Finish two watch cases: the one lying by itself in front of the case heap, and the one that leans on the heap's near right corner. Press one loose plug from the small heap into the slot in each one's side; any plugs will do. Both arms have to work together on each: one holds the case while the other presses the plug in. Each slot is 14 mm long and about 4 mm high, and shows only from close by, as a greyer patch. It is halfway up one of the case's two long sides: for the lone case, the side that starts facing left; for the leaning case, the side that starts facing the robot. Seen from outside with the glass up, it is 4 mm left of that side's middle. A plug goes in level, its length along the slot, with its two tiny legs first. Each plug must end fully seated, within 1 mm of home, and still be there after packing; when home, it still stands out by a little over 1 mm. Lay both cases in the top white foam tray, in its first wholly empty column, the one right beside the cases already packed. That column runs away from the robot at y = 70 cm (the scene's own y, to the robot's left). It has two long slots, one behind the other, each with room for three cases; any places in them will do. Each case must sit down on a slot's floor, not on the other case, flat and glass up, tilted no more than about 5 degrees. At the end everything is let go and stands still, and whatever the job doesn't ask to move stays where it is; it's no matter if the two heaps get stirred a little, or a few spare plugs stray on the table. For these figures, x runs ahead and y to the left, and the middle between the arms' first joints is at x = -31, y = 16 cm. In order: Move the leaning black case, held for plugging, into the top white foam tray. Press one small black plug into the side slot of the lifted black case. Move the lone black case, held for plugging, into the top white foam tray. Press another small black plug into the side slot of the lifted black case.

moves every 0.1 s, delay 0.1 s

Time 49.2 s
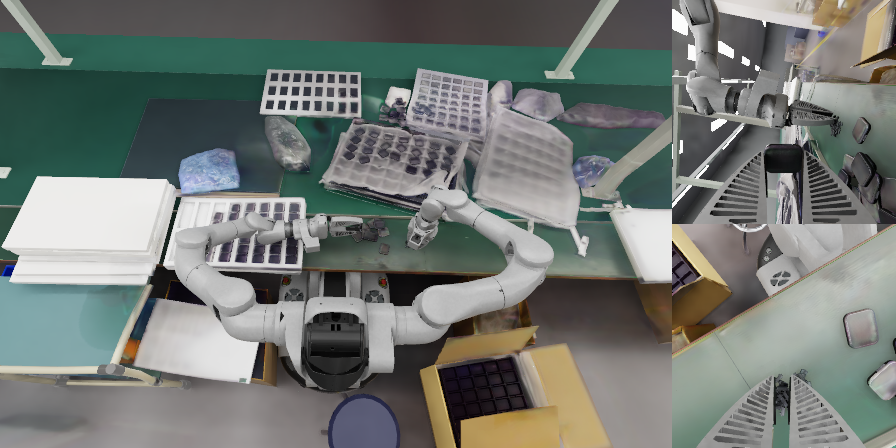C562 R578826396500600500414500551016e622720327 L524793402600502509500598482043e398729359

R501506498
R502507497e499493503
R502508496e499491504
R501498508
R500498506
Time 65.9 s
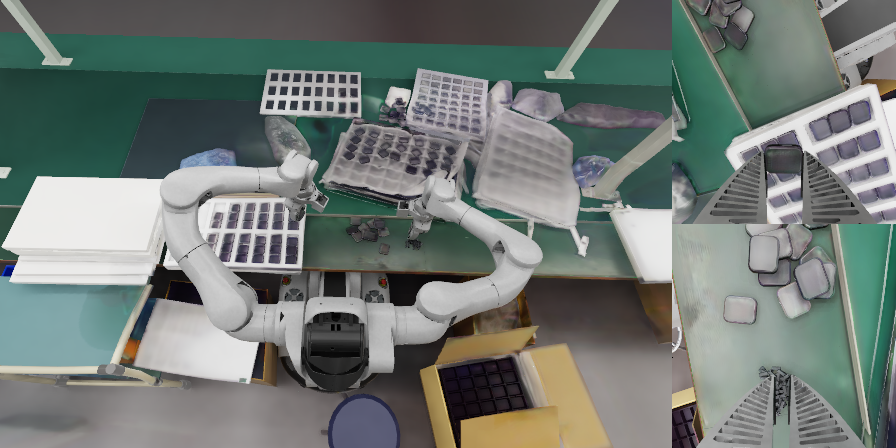C562 R575821405494600500519501598016e618728334 L465790410488599511457505410043e412670359

R504501504500503497500e498489508 L497494504501498504500
R503494512503503497500 L497497502500498503500
R503497509502503498500 L496499499499497503500
R502500504501503498500 L496499499499497504500e520487498
R502500504 L498500499500498502500e519485497
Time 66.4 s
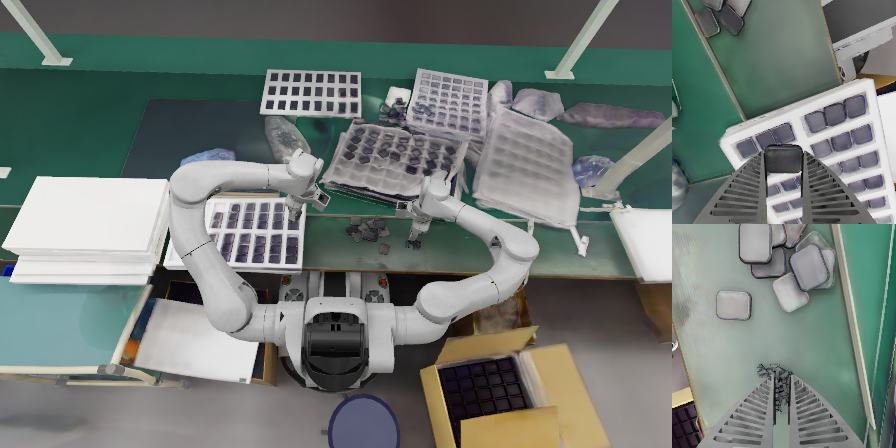C562 R576823405498600499523501597016e617726336 L462789410481598510461501408043e420665359

R501499503e499492504 L503496503
R501499502e500491503 L503497502
R500492510 L502500499
R499494508
R499496505
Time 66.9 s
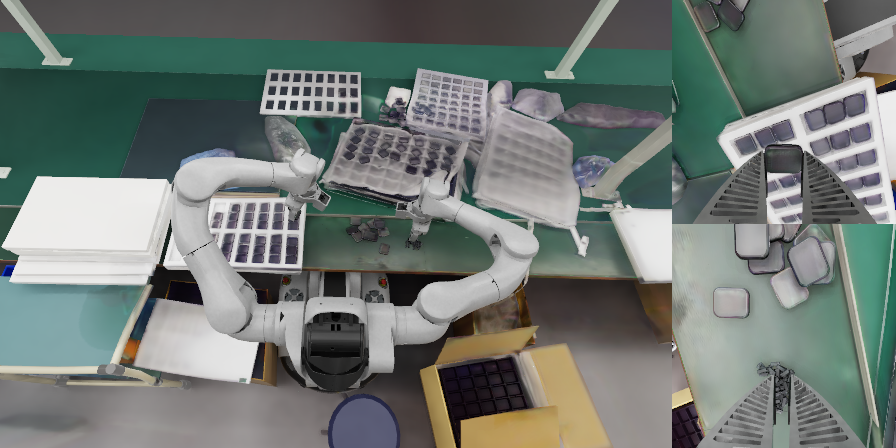C562 R577824404499600499525501597016e617725337 L462788411479597511461502408043e424662358

R500497504
R500497504
R500498502
hold
hold
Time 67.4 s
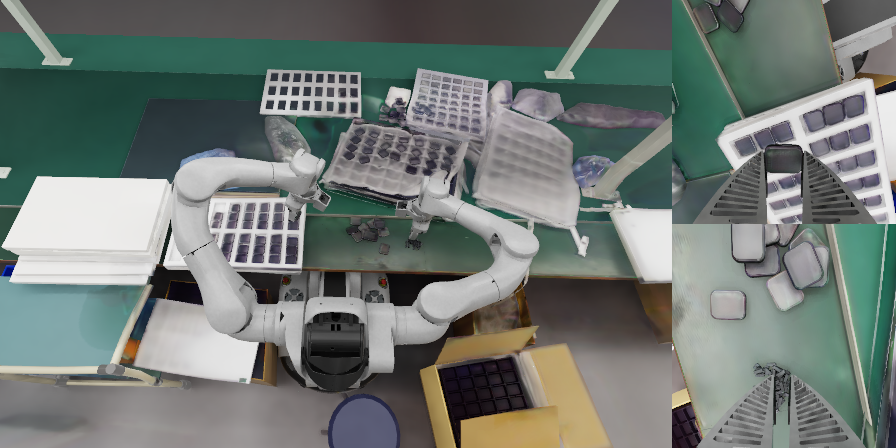C562 R576823406499600500524500597016e616724337 L463789410480597510461502408043e423662358

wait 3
L495501505e499501500
L482504519501497499500e491504500
L462507537502493497500e481509499
L438511548503490496500e471514498
L414516550503488496500e464518495
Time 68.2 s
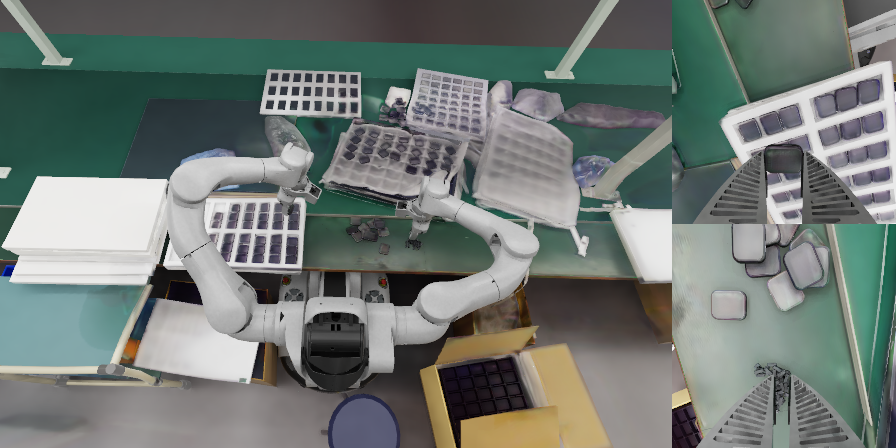C562 R576823405499600500524500597016e616724337 L452791420481598510467503406043e419664358

L392521542502487497500e460522493
L376525527502487499500e459524490
L370529506500488501500e461525487
L375529487498489502500e465525486
L390528475497491503500e470523486
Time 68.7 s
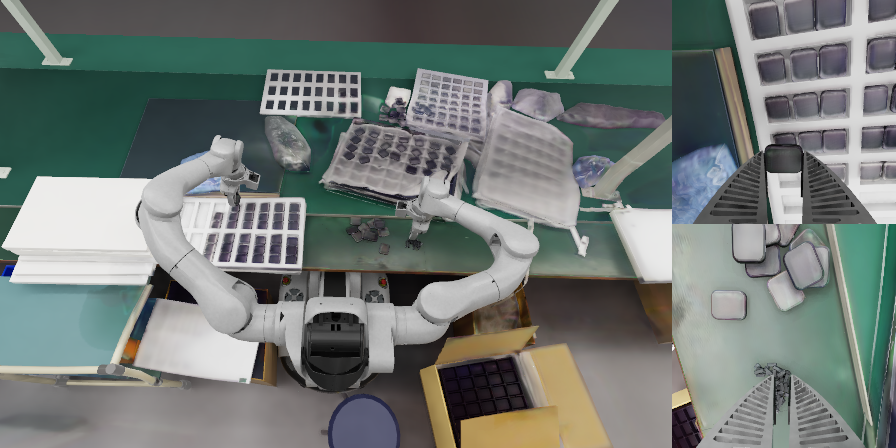C562 R576823405499600500524500597016e616724337 L395803433480598507487505401043e401674354

L414523471497493503500e477518488
L447515478498496502500e486511491
L478506490e494504496
L494501498
L498499501
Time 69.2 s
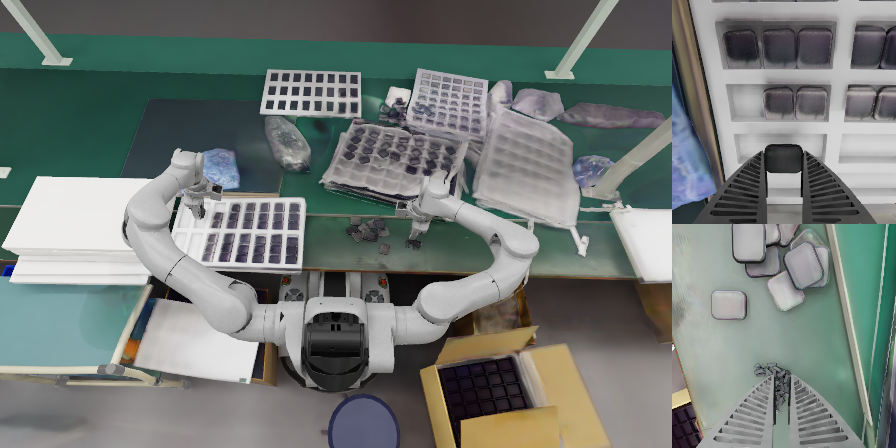C562 R576823405499600500524500597016e616724337 L365811424477597502495501400043e393681350

L498500500
L498500500
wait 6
L501506498500500499500
L501511496501499499500
L501510496
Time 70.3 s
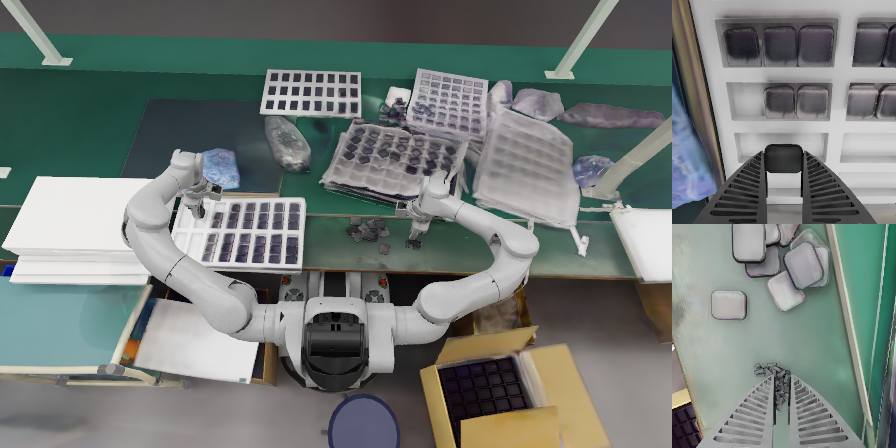C562 R576823405499600500524500597016e616724337 L365812424477597503495502400043e392681350

L501508497
L501508498
L501508499
L502507500
L501505500
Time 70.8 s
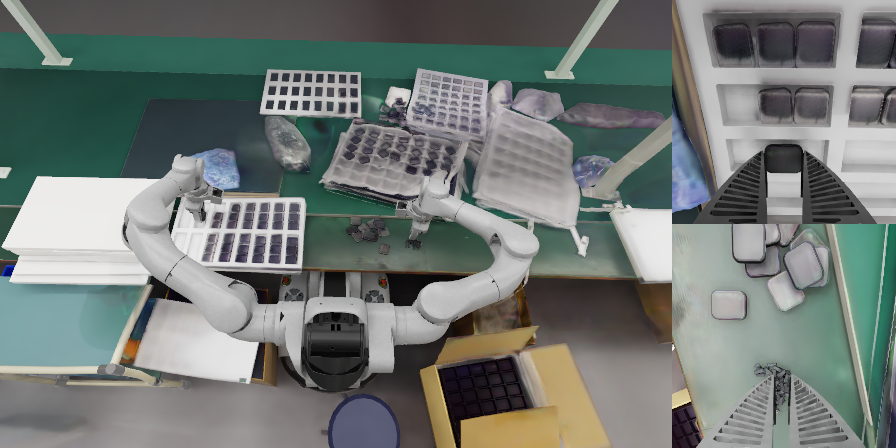C562 R576823405499600500524500597016e616724337 L365816423477597503496502400043e392683350

L501505500
L501505500
L502506500
L502503500
L502501500
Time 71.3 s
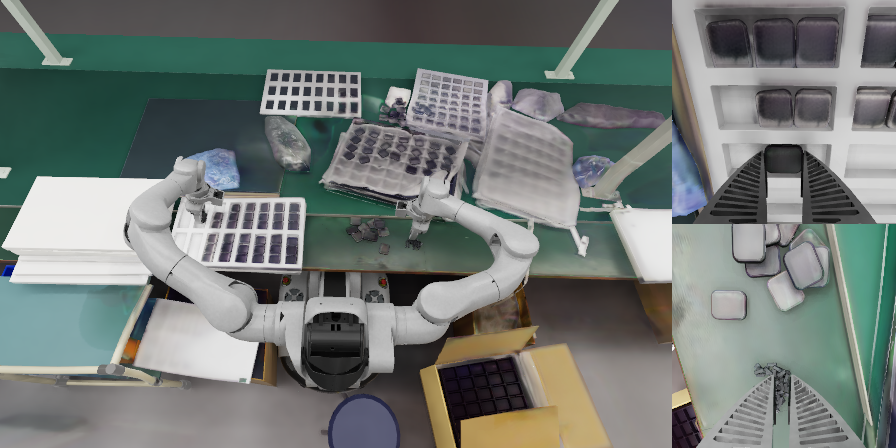C562 R576823405499600500524500597016e616724337 L365819423477597503495502400043e392684351

hold
hold
hold
hold
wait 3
L500500500500500499514
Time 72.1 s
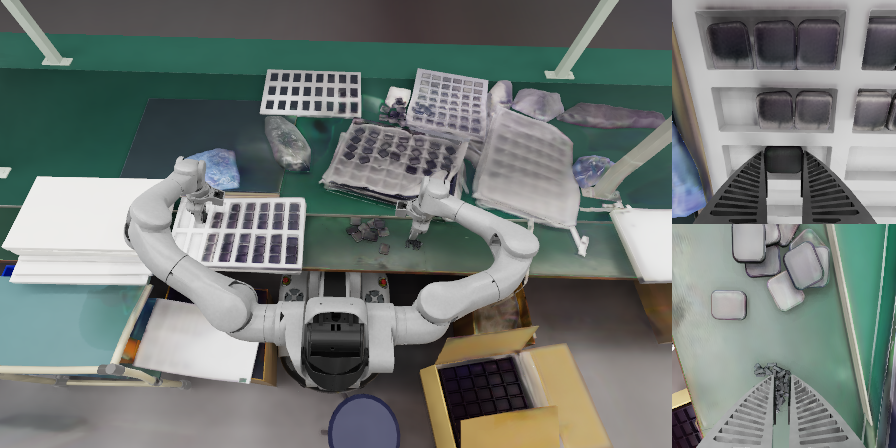C562 R576823405499600500524500597016e616724337 L365819423477597503496502400043e392684351

L500500500500500499509
L500501499500500500505
hold
hold
hold
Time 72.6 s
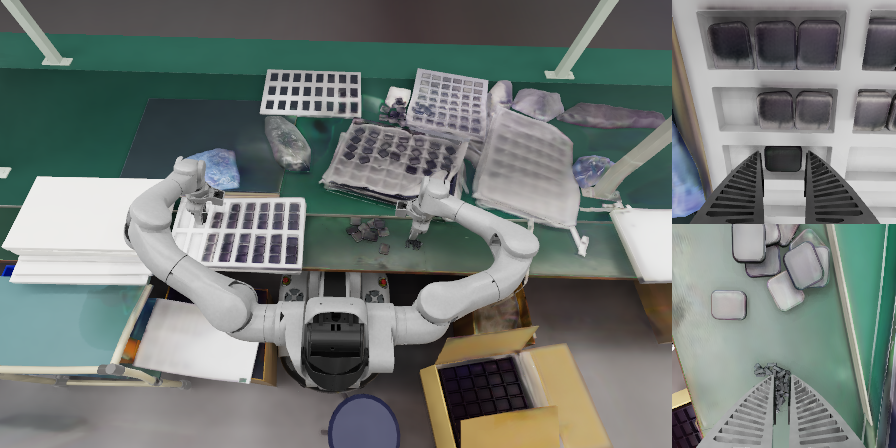C562 R576823405499600500524500597016e616724337 L365819423478597503496502400052e392684351

L500493500
L500485500
L500480501
L498479502
L498479502
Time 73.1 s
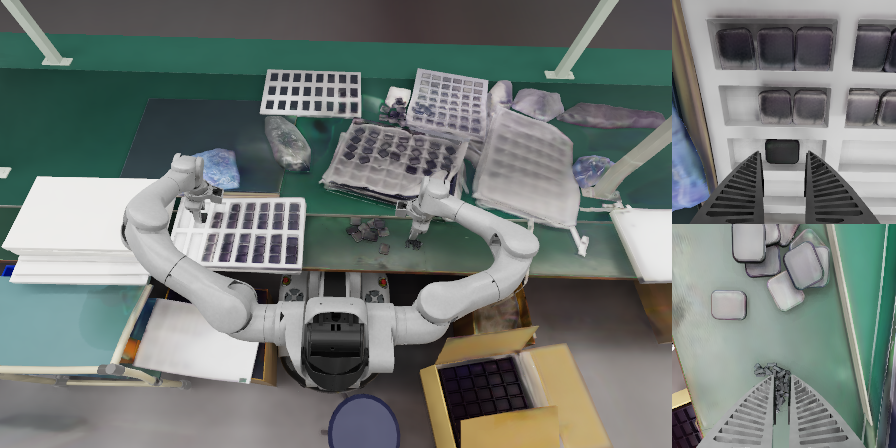C562 R576823405499600500524500597016e616724337 L366814423478598503497502400052e392682350

L499480501
L499487501
L499495501
hold
hold
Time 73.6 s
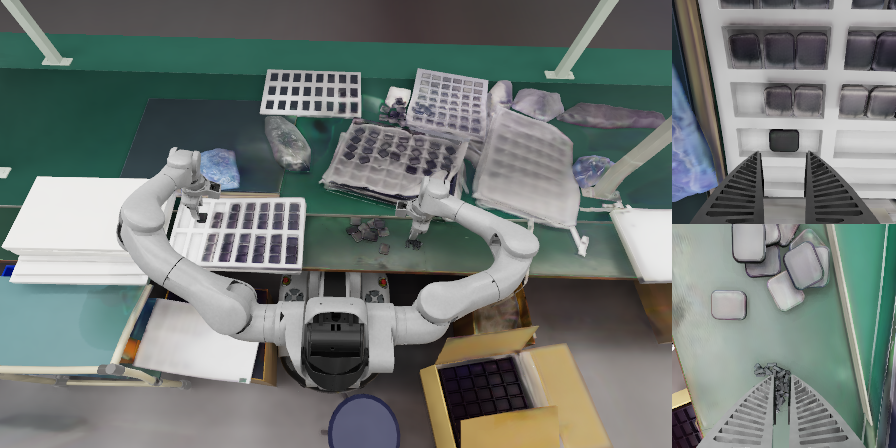C562 R576823405499600500524500597016e616724337 L365808423478598503497503400052e391678348

hold
L505497507500505501500e502498501
L522491525503516502500e507493503
L550484545507530503500e513485505
L581477555509543503500e518478505
L610475548508553503500e523473506
L631477527506559502500e528470505
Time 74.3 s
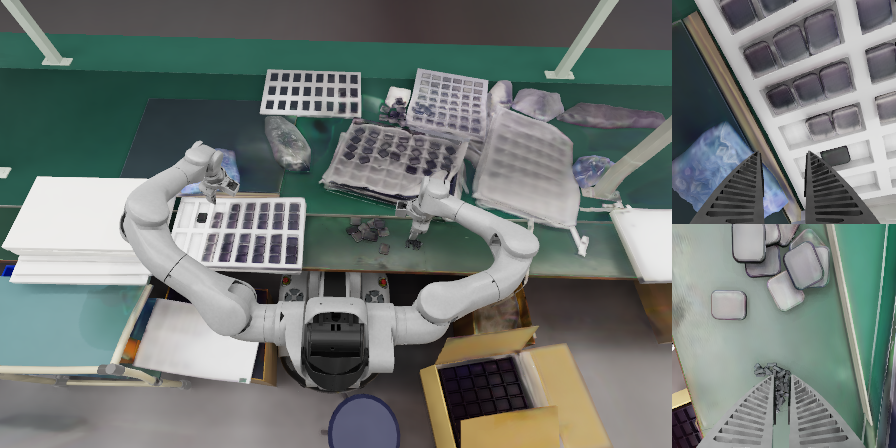C562 R576823405499600500524500597016e616724337 L389801440480595523451511414052e397673349

L639484496502561502500e530469502
L628493462498559502500e530470500
L607501437494553503500e529472498
L576505426491544504500e526477497
L548506434491533504500e521483497
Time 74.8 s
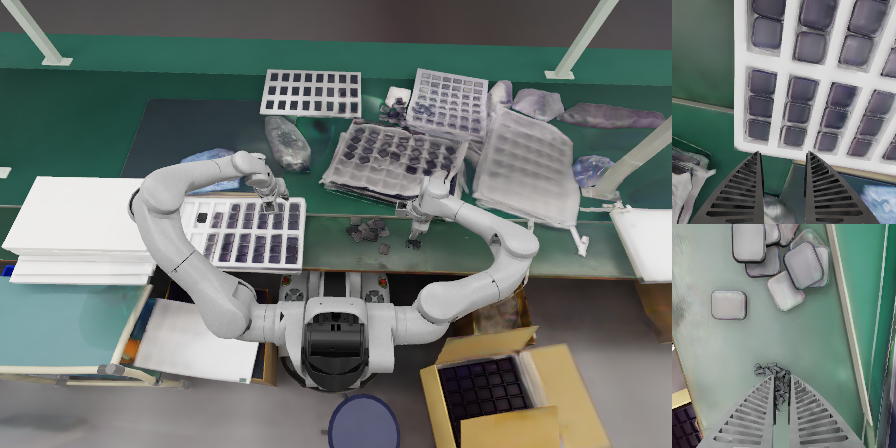C562 R576823405499600500524500597016e616724337 L449798427507596528401509494052e409660350

L523504457494520503500e514489498
L508501482498509501500e506495499
L502500496
L501500500
hold
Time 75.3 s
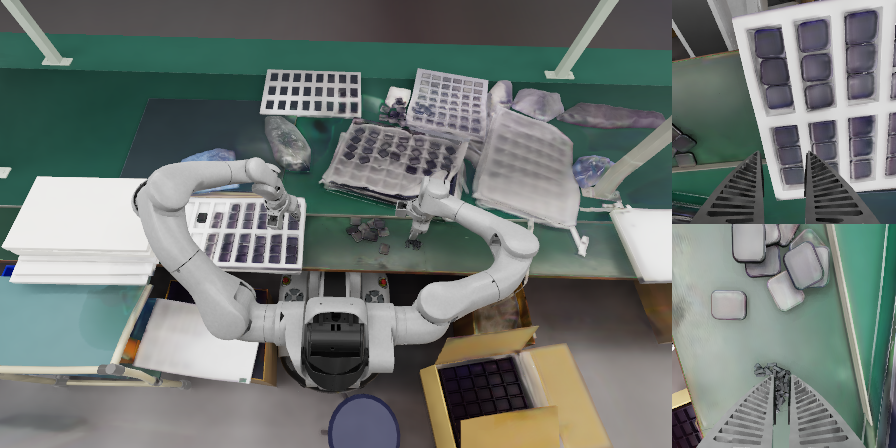C562 R576823405499600500524500597016e616724337 L458799412510598519402507518052e415655349

hold
L502500503e503500501
L506500509502504501500e506501504
L512501518504508501500e510502507
L519503524506512500500e514504511
L526505527507515500500e518505513
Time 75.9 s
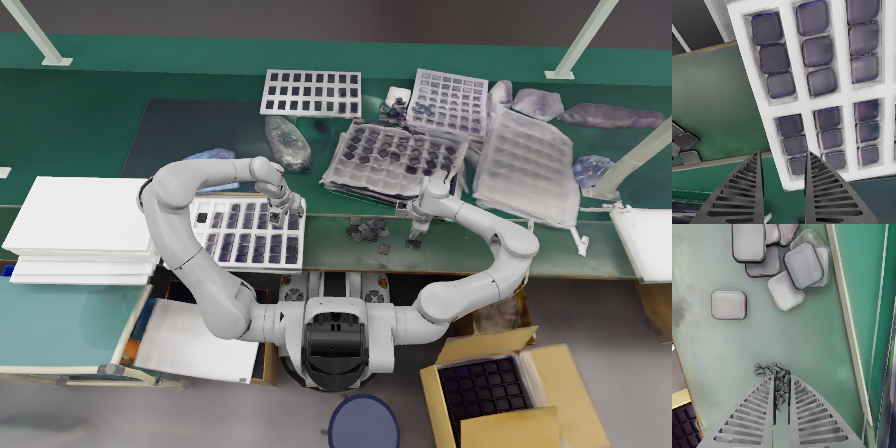C562 R576823405499600500524500597016e616724337 L462799417511597523404505527052e418656351

L535505530508519500500e522508516
L545507528508523500500e526510518
L554510523507525499500e529513519
L562512515506528499500e531516520
L567515506505530499500e532518519
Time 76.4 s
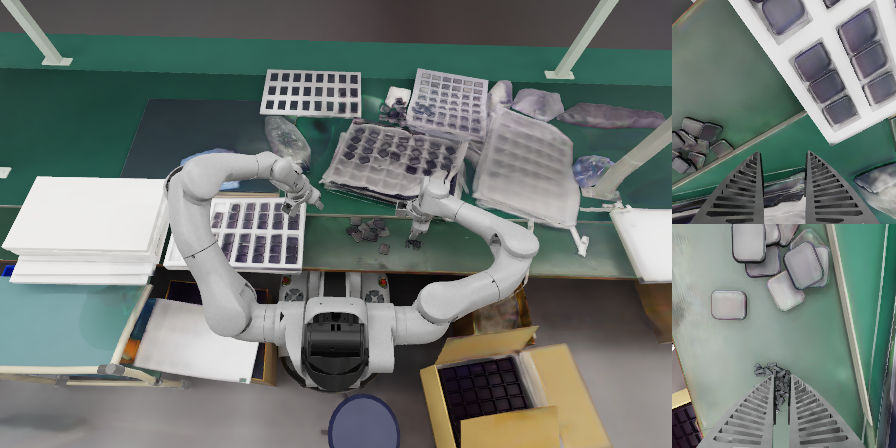C562 R576823405499600500524500597016e616724337 L484801430523593529422500562052e429660358

L571518495503532499500e533521518
L572520484502533500500e534522517
L570522474501532500500e534523514
L565523466500532500500e533524512
L560523461499531500500e532524510
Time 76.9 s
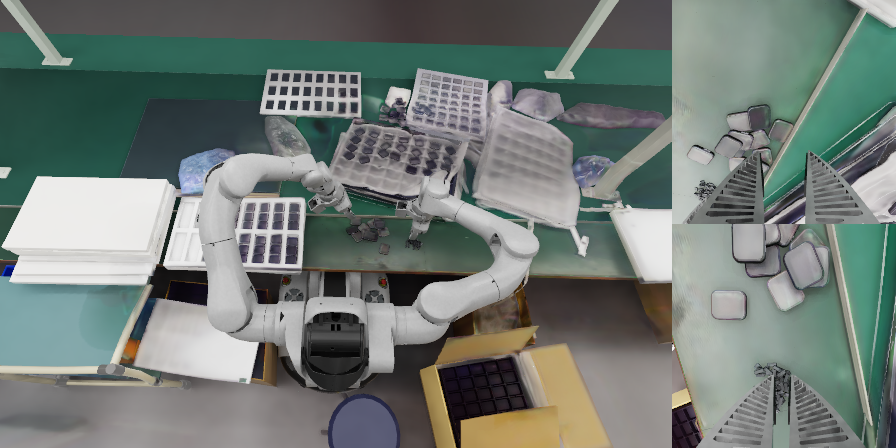C562 R576823405499600500524500597016e616724337 L519809423538591516469497595052e445670366

L553522458498529501500e530524507
L545520457498526501500e528523505
L537518460498523501500e524520503
L530515464499520501500e521518502
L524512471499516501500e517515501
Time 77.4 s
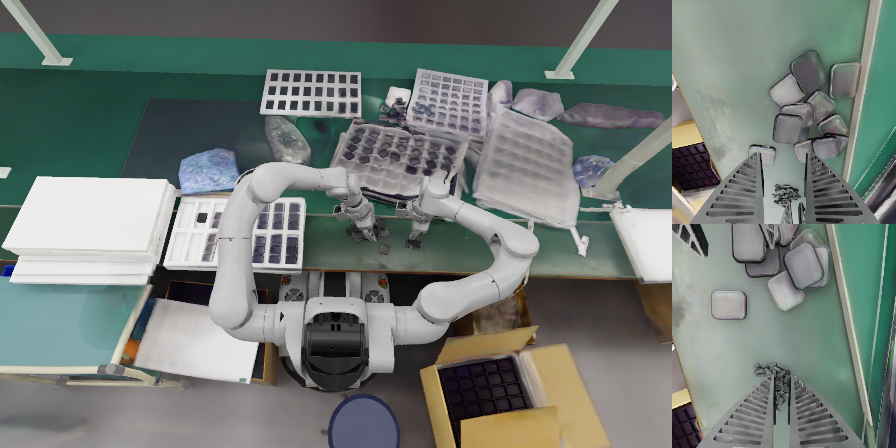C562 R576823405499600500524500597016e616724337 L541818403538592495516499599052e459680368

L517508478499511501500e512512501
L511505487499506501500e507508500
L504503495e504504500
hold
hold
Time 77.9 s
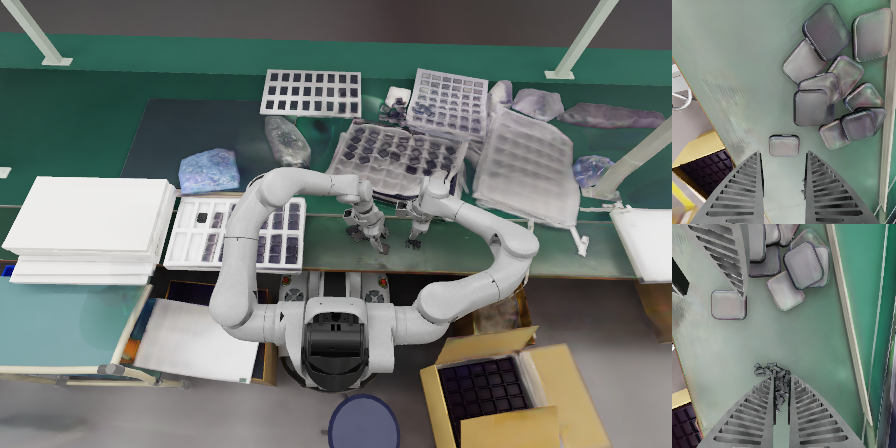C562 R576823405499600500524500597016e616724337 L546821395536593489529500596052e463684368

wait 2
L502507499
L505513498
L504510499
L504509499500501499500
L504509500
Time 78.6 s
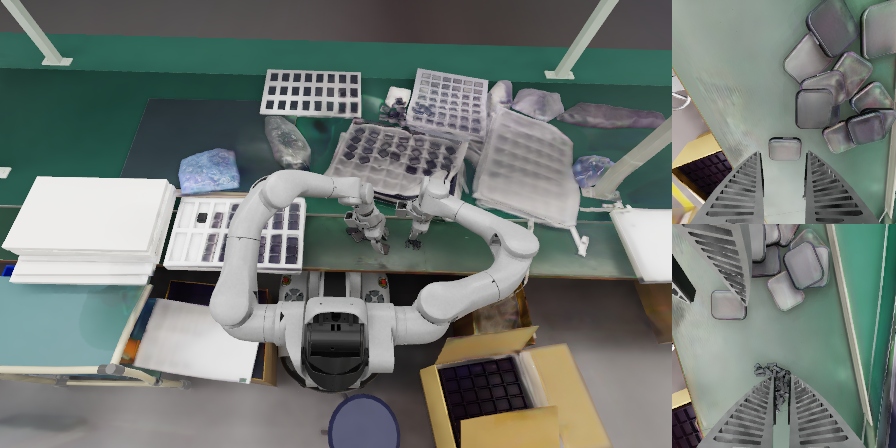C562 R576823405499600500524500597016e616724337 L548824395535593489529500596052e465687369

L504509499
L504508500
L504507500
L503505500
L502503500
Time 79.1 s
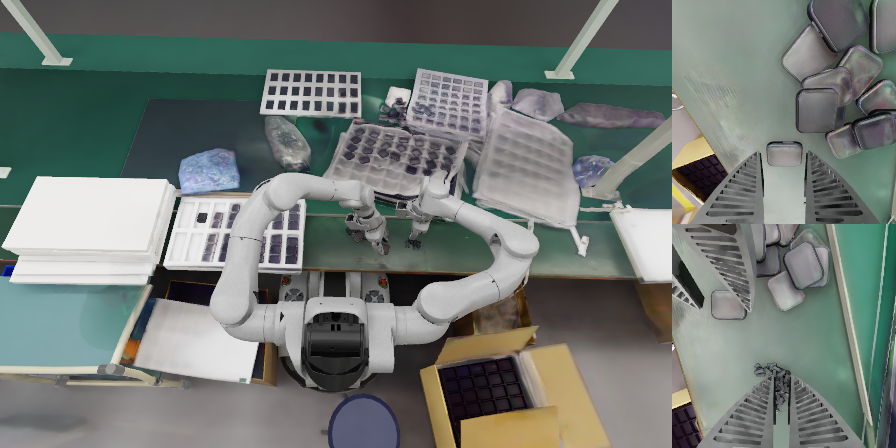C562 R576823405499600500524500597016e616724337 L549828394536593488530501595052e466690369

L502504501
L503504501
L503505500
L502503500
hold
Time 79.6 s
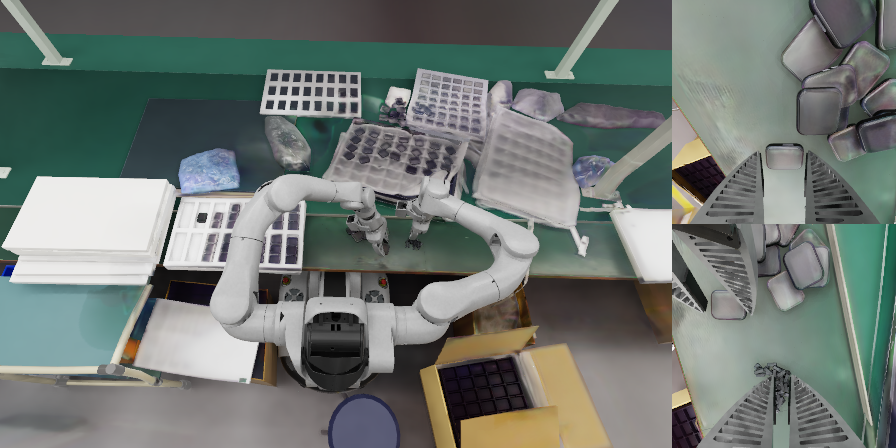C562 R576823405499600500524500597016e616724337 L550830394536593488530500595052e467691369

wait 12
L501501501501500500495
L501501501501500500495
L501500500500500500495
L501500500500500500495
L500500500500500500495
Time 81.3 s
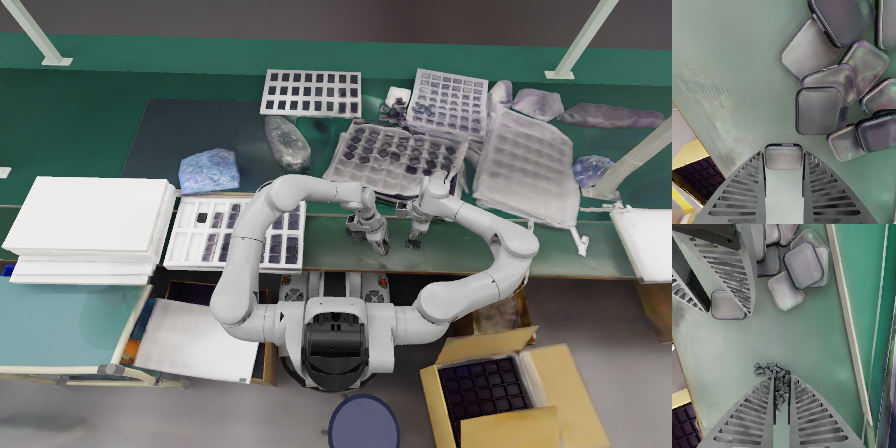C562 R576823405499600500524500597016e616724337 L550830394536593489530500595045e467692369

L500500499500500500495
L500500499500500500495
L500500500500500500495
L500500500500500500508
hold
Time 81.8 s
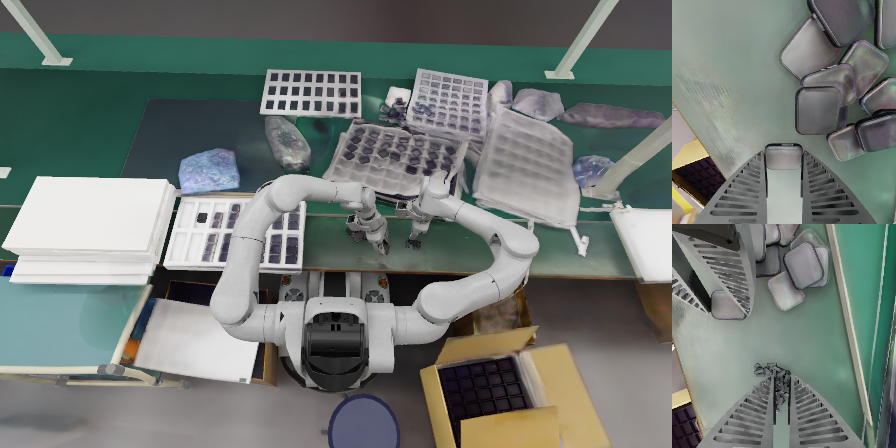C562 R576823405499600500524500597016e616724337 L550830394536593489530500595042e467691369

hold
hold
L499489500499498499505
L498479500497497498500
L496475502493493496500
L494476503490489494500
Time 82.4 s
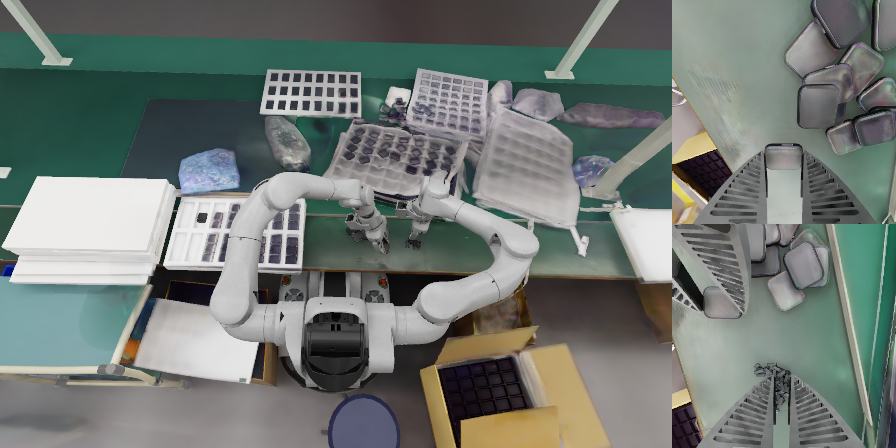C562 R576823405499600500524500597016e616724338 L549825394538592487527503596042e464689370

Re499492503 L493480503488487493500
Re499491503 L492482503487487493500
R499495507 L492486502486486493500
L493488503486486492500
R500502499 L492490504487486492500
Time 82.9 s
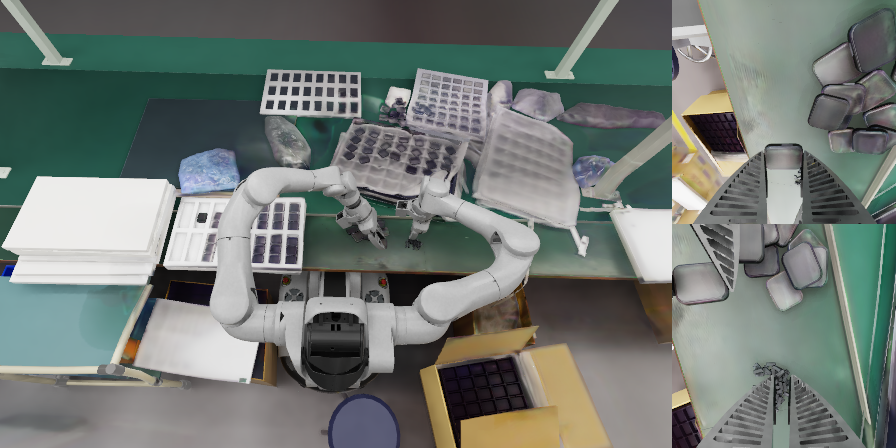C562 R576823406499600500525500597016e617722338 L546817394551583477508522597042e452690373

R500502498 L493490504487486492500
R500502498 L493491502486486492500
Re499492503 L493492502486487492500
Re499491503 L493492503486487492500
R500495506 L493492505487486492500
